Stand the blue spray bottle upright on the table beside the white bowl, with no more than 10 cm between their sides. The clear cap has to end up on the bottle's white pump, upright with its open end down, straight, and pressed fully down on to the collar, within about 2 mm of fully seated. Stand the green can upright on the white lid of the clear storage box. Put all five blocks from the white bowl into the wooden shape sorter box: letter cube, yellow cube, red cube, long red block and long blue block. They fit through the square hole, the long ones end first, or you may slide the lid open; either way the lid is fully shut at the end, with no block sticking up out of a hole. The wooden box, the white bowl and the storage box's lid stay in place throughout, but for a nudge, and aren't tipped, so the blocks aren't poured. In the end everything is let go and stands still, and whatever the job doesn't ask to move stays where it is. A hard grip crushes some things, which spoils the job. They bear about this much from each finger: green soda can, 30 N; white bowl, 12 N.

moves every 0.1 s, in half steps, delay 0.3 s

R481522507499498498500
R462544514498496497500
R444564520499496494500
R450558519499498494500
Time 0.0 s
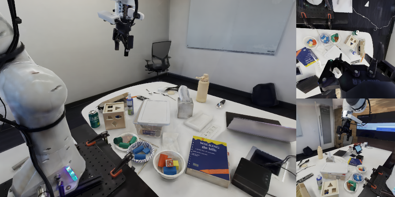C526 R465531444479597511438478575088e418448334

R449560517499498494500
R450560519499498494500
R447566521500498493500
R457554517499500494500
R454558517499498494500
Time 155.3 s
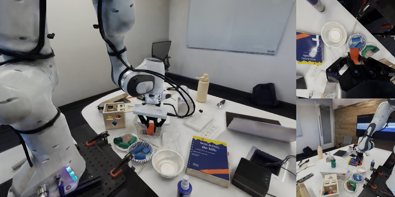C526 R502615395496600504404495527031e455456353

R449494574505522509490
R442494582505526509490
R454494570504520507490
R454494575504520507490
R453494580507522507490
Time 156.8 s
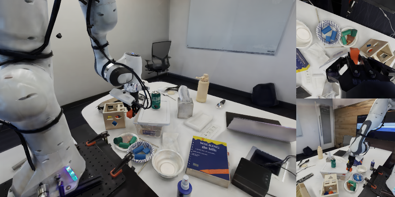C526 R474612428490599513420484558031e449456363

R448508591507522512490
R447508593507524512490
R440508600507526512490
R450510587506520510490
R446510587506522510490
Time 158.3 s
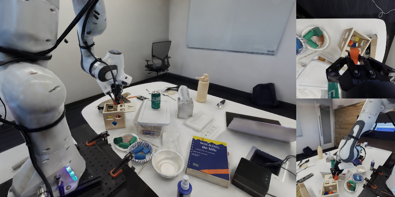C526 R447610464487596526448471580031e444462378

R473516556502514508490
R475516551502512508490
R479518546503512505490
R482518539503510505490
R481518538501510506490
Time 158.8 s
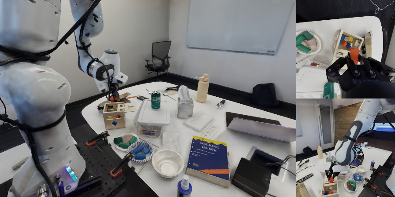C526 R441610472487595529455468584031e441464383

R481516535501510506490
R483516537500510504490
R485516533500508504490
R486516527500506504490
R490518522500506504490
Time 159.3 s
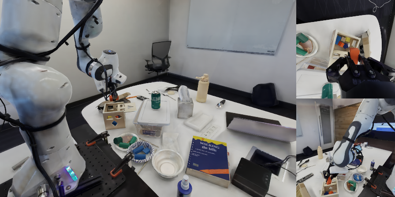C526 R438610476487594530459467585031e440465385

R494518520500504504490
R494518518500504504490
R493516519
R493514516
R494512513
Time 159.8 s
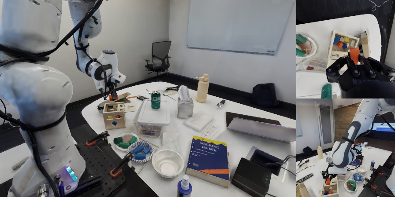C526 R437610477487594531460467585031e439466386

R496506509
hold
hold
R502496496
R501496494
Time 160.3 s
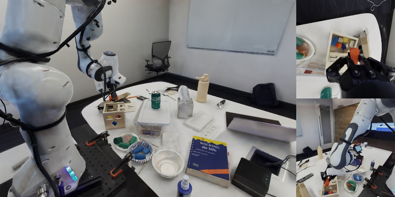C526 R436613479486594531463466586031e440468388

R501496494
R501496494
R501496494
R501496494
R501496494
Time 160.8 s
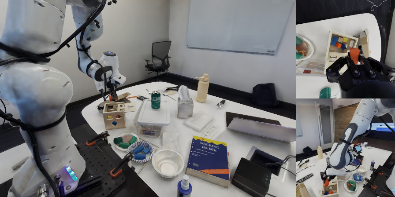C526 R436613480486594531462466586031e439468389

R501496494
R495504484487500494490
R488510472474500488490
R480516463461502482490
R467512466455502481490
R471528471458502481490
R481546472460502480490
R500574481472504484490
R512594493481504488490
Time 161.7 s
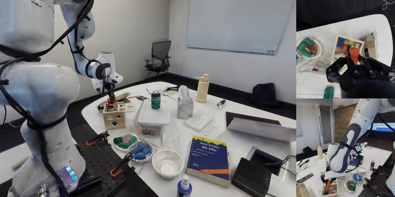C526 R433616474493599515459484590031e428468390

R517602501489502493490
R519582507491502494490
R516570514497500495490
R512558516
R509552515
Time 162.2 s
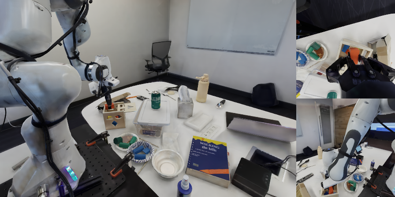C526 R431626469498600501459498591031e421472395

R506548513
R503544512
R503540512
R503538512
R503538512
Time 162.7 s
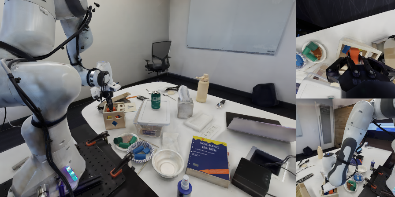C526 R432634470499600500459500591031e420478401

R502538511
R502534511
R499528510
R499522510
R499518510
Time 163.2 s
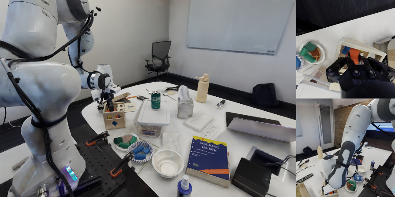C526 R432637470500600500459500591031e421481403

R501516509
R501516509
R502514508
R501512506
R502508503
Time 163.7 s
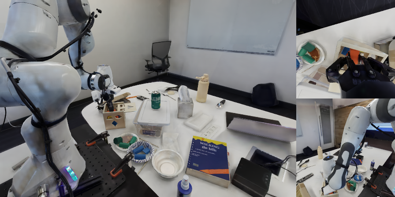C526 R432639470500600500459500591031e421482404

hold
hold
R500496500
R499496498
R499496498
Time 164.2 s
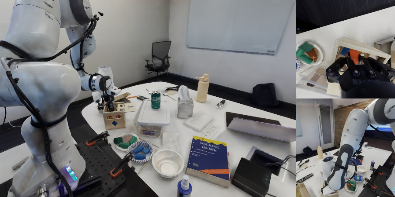C526 R432641471500600500459500591031e422484405

R501496497
R501496497
R501496497
R501496497
R501496497
R501496497500500500514
R501496497500500500508
R501496497500500500508
R501496497
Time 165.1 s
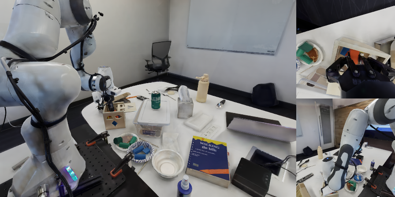C526 R432641472500600500459500591031e422484405

R501496497
R500496496
R500498496
R500498496
R500500496
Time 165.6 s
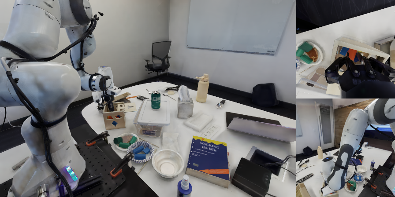C526 R432641472500600500459500591039e422484405

hold
hold
R500458500
R500414500
R501376497
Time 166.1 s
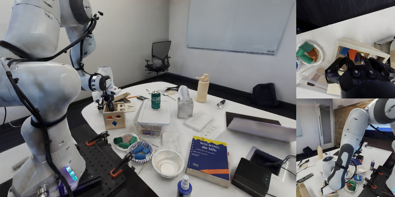C526 R432640471500600500460500591039e422483405

R500350493497502499500
R517366482499508487461
R535392474501516476461
R550440467505522466464
R555478467506524461475
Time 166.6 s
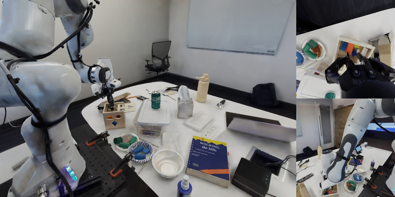C526 R433625473500600501460499592037e421475398

R558500472508524460485
R561510481512524458495
R564518489512524458500
R566526497513522457500
R550540509511514468500
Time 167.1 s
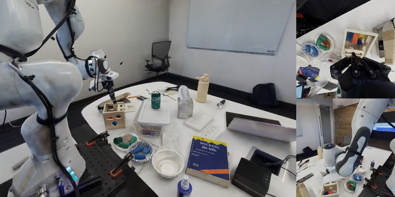C526 R443614467521598502473503596000e412467389

R535548519509506476500
R525548525507502484500
R521534530505500490500
R515526533505498492500
R510520536504498495500
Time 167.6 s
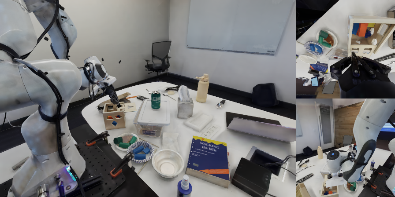C526 R451620462538592502486503599000e400472391

R506522536504498495500
R505524535504498495500
R502528534
R501530532
R502528529
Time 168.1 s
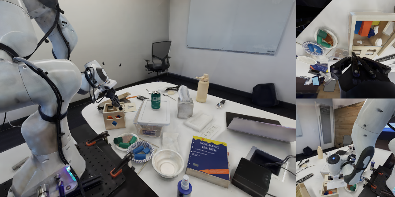C526 R453624461541591503486503599000e398477394

R502524527
R503520524
R503516524
R503514524
R502512522
